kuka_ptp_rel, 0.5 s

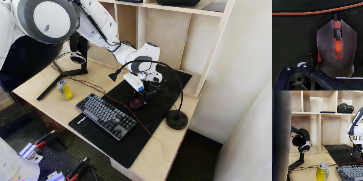R joints -7 44 -6 -96 7 129 5, 612 -120 23, -19 8 -98, 38 93 0, 87. Camera 92 -466 635, 62 44 -65, 58 -81 0

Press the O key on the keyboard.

PTP_REL {A1 -0.04, A2 -1.35, A3 0.07, A4 -0.52, A5 -0.28, A6 -0.83, A7 0.21}
GRIP(88.0)
